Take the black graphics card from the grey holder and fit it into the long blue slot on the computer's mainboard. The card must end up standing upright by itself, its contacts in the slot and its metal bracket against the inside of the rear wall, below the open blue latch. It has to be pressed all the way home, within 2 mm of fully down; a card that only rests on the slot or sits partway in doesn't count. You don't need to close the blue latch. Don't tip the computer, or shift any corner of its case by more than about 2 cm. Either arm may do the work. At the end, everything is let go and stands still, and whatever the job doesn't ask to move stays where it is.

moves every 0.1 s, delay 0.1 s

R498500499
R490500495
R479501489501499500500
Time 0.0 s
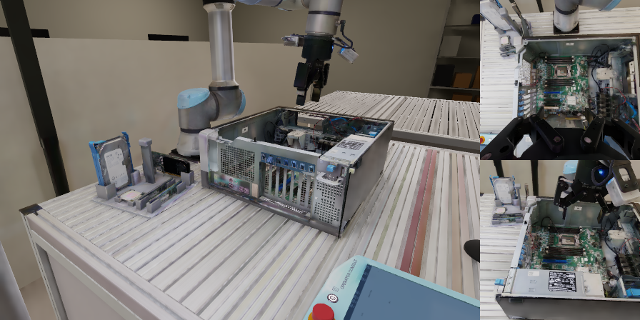C522 R546538443492600501561504579089

R464501482
R449502477501497499500
R435503473502497499500
R422505472502496499500
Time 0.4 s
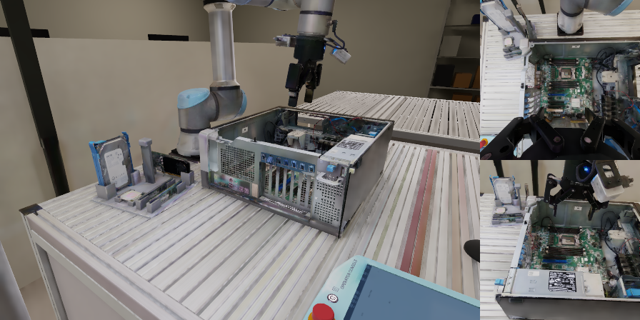C522 R537538438492600502560503580089

R411507473502496498500
R401508477502495498500
R395510483502495498500
R391512490502494498500
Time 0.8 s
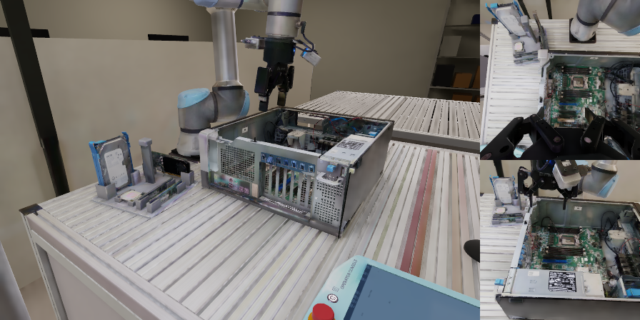C522 R515540431493600503557501582089

R390515498502494497500
R391517506502494497500
R395519513502494497500
R401521520501494497500
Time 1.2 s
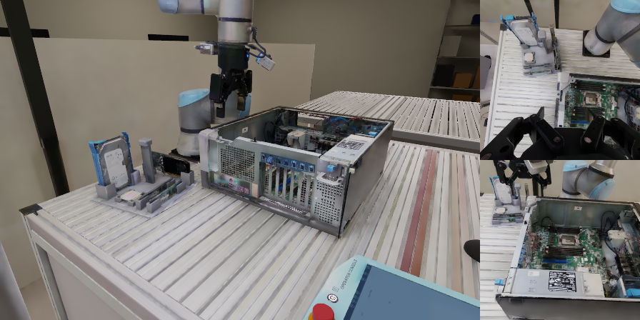C522 R488543431495600505553498585089

R408522526501494497500
R417523530501494497500
R426523532500495497500
R435523533500495497500
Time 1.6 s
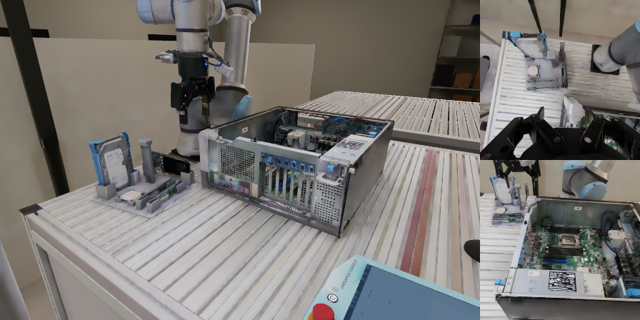C522 R466548437497600506548496588089

R445522532500496497500
R454520530500496497500
R463518527499496498500
R472515522499497498500
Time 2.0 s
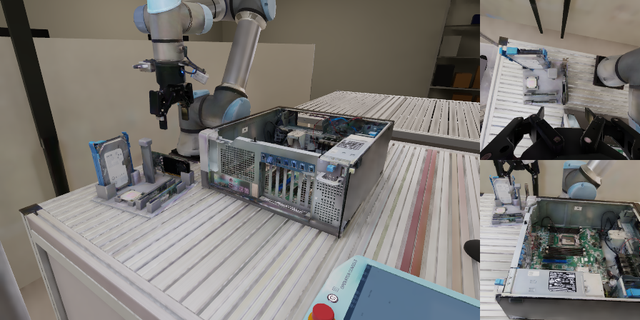C522 R453553444499600505545495589089

R480511516
R488507510
R493504506
R497502503
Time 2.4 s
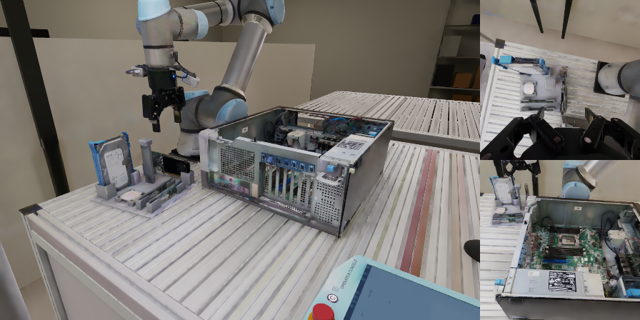C522 R449556448500600505543495590089

R498501502
hold
hold
hold
